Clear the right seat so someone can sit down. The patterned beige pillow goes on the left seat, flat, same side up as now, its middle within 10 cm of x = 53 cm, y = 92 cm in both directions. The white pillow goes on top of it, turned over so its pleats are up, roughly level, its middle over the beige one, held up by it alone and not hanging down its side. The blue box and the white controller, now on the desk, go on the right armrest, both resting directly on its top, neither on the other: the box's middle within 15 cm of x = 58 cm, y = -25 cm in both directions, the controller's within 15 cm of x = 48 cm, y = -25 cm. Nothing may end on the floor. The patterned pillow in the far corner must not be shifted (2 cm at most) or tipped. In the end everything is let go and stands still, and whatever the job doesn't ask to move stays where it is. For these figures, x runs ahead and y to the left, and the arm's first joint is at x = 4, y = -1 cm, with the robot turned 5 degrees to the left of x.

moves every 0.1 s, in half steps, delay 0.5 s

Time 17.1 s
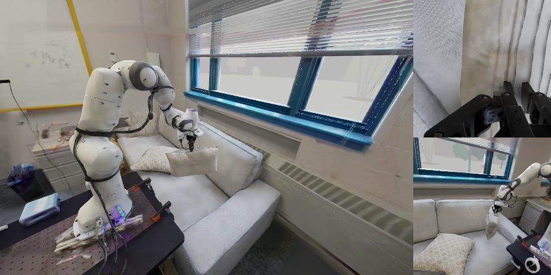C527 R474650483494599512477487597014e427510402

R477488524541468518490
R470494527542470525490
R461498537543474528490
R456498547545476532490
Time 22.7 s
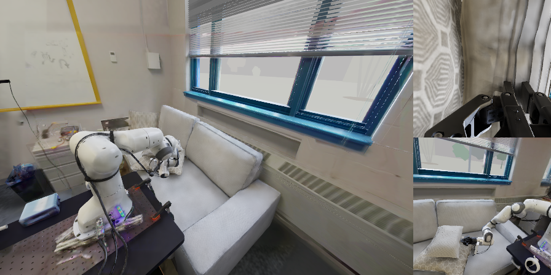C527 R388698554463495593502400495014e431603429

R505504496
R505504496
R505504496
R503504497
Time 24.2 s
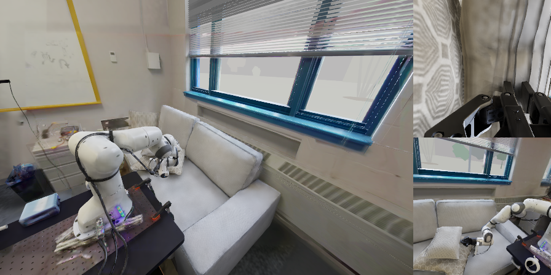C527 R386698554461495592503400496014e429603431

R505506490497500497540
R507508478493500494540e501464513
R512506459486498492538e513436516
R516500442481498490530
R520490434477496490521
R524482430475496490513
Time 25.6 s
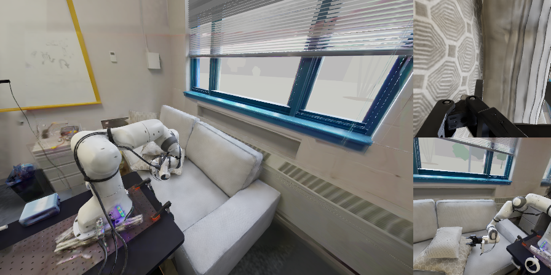C527 R396702539465511593502401512070e439590430

R564532473462518541500e508474499
R564530473462518541500e504474500
R563530473462518541500
R561530476462516541500
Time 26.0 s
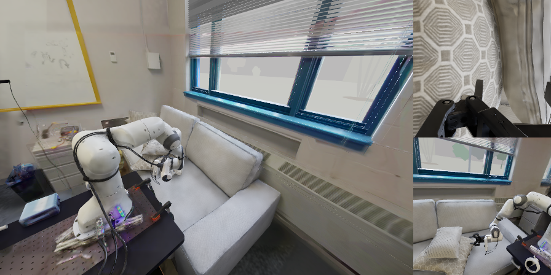C527 R405707533469520593517405526070e442586428

R564530477462518541500
R567530480463518542500
R567532480463516542500
R568534482463516542500e495494504
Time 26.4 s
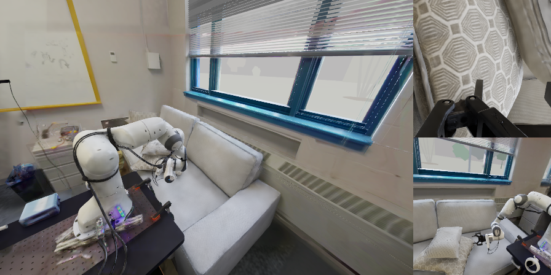C527 R416713527474530592541418539070e446585426

R570536481464516540500e492496507
R568536482464516540500
R565536485464516540500
R566538487462516541500
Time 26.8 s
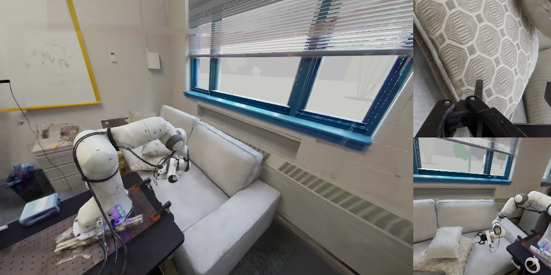C527 R425718523476538589559433545070e448584424

R564546492464518540500
R561554498463520538500
R543548505472516526500
R527554515476514520500
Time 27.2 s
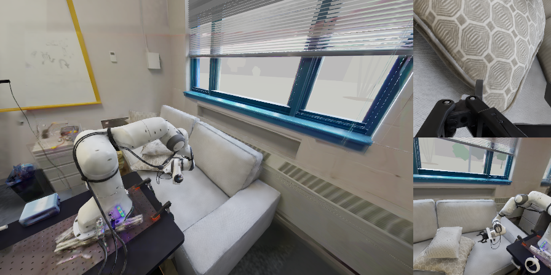C527 R437724517475548584577457547070e450585423

R515556522480512514500
R511556528481510512500e441552531
R508544527485506506500e445542530
R505538530486504503500
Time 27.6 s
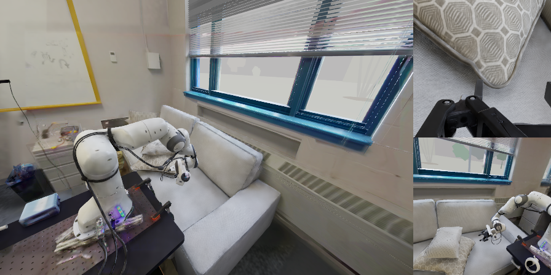C527 R446729514472556578588482545070e450586422

R502530533490504502500
R506526532490504502500
R508528527490504502500
R509528524490504502500
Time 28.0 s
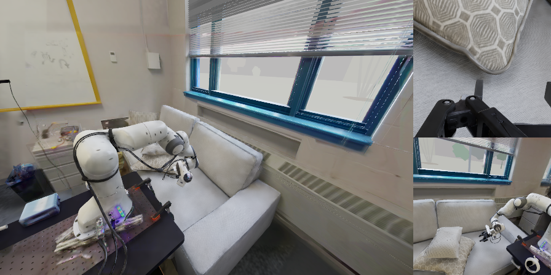C527 R449736514471559575592494540070e448592423

R508526525490504502500
R508526525491504499500
R505518524493502498500
R504514522493500498500e465518516
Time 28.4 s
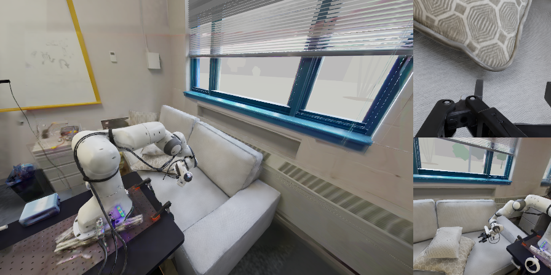C527 R448739515471561574592497538070e443595425

R505508519495500498500e469512514
R505504519
R501500523
R501498523
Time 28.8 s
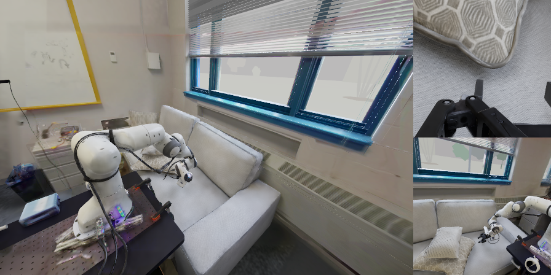C527 R449742516472562573593500536070e441599425

R501498519
R501500513
R501502504
R504502499
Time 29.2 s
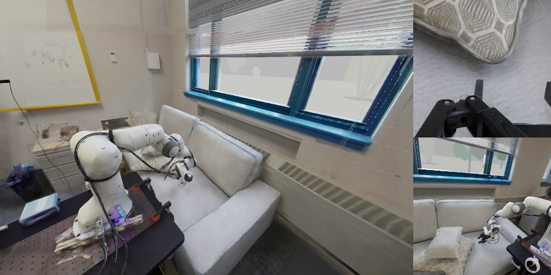C527 R449744516472564572593500537070e439600426

R505502496
R503500497
hold
hold
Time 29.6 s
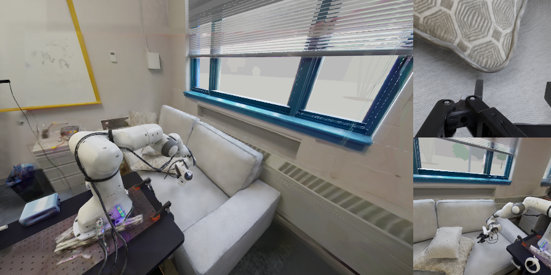C527 R449743519472564572593500536070e437601427

hold
R487498510
R471498520
R458498529
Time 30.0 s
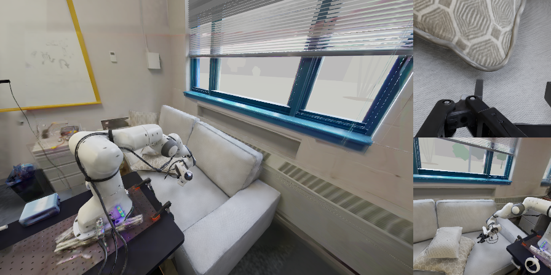C527 R449744519472564571593500536070e437601427

R449500535
R445504536
R447504536
R449506535e455514516
R450506532e455514516
R447506529
R442504527499502498500
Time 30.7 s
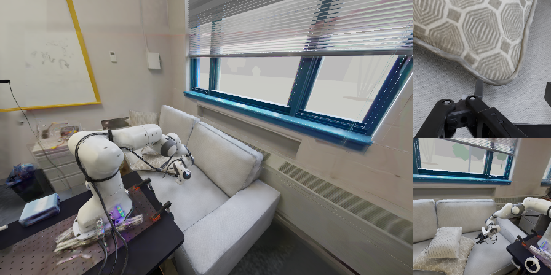C527 R444743523472563572593501536070e434601428

R434500528503504501500
R423498528
R415496529506502500500
R409494531508500499500
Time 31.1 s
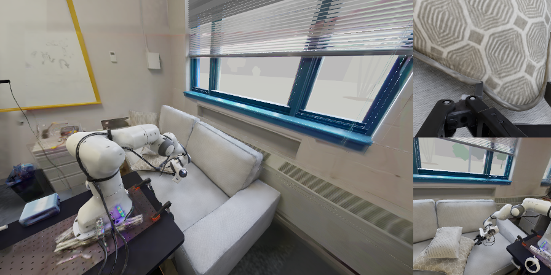C527 R436743527472564572593501536070e429603430

R407494532508500499500e456506513
R408492534508500499500e452504514
R406490534508498499500
R408490534508496499500
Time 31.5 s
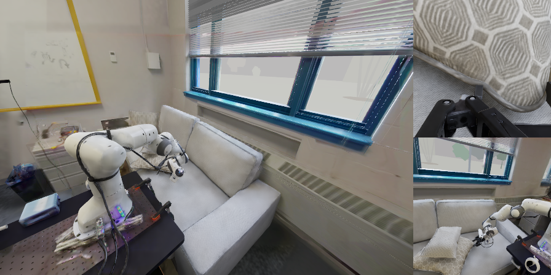C527 R432744529474564572594501533070e426603432

R413490536510498498500
R419488536510498498500
R419488536510500498500
R422488537510500498500e451510506
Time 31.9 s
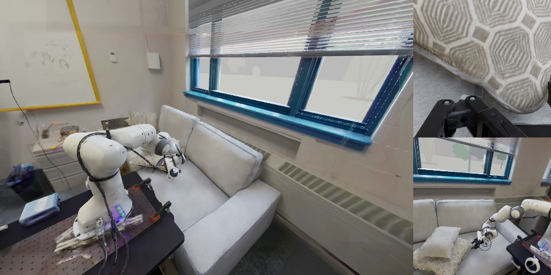C527 R421744531477563574596502529070e422604433

R422488537510500498500e448510505
R422486537510500498500
R420486538512498498500
R424486536512500498500
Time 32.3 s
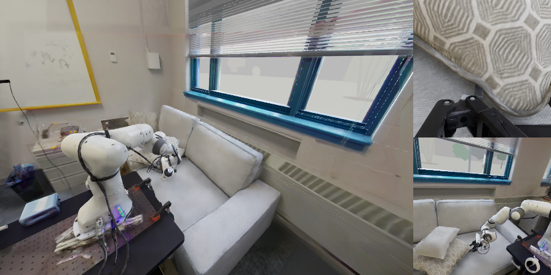C527 R410744533477562575596502528070e416605434

R431488533512500498500
R438488533509500496500
R443488531509498496500
R448488531509496496500
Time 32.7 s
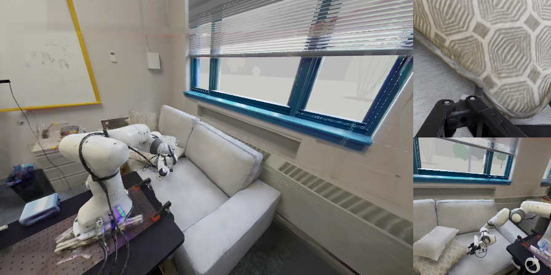C527 R402744536479561577597503525070e411605435

R446482526507496497500
R443478520508494499500
R452472504508492499500e501470513
R460466486509492501500e522450519
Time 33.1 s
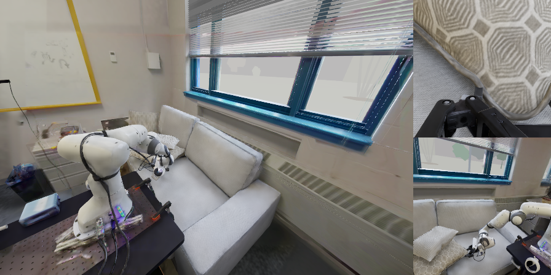C527 R393744538480559578597502523070e406607435

R470460467509492501500
R487456451504494500500
R503440443502494499500
R509424441
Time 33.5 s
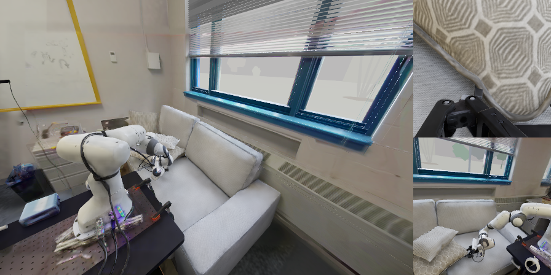C527 R392744538483559579598501521071e404608435

R506400450
R499384458e561358519
R491374465499494498500e556354512
R486368469499494498500
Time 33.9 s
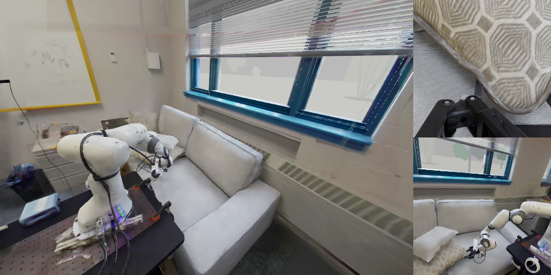C527 R390743536481557580597501523070e405605436

R488368470499494496500
R488370468497494497500
R487372466497494497500
R487374466497494497500
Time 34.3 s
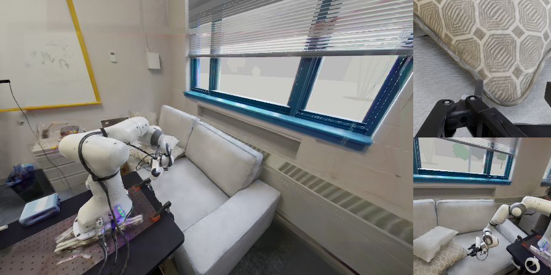C527 R392734531481557580597501523070e412591439

R489376466496494495500
R490378463496494495500
R490380463494494496500
R492380462494494496500
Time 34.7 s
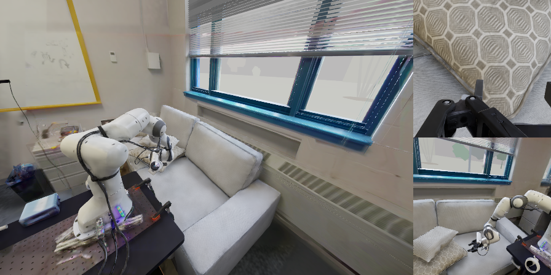C527 R392719531480557580597501523070e416576440

R493408466496494495500
R496436467496494495500
R495464470497496497500
R495480470
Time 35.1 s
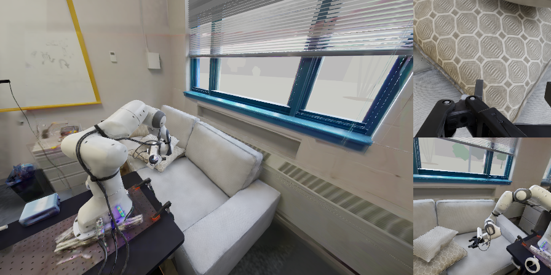C527 R391704531480557580597501524070e417562439

R494488474
R494486479
R496484484
R498484490
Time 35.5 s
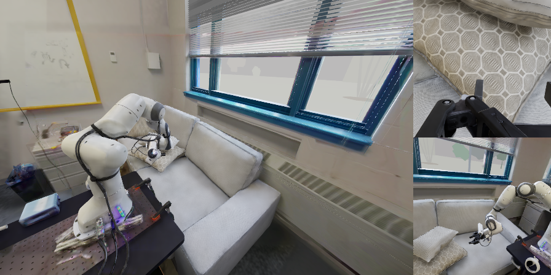C527 R390692530479558579597501525070e417551437

R500488496
R501494497
hold
R498504501
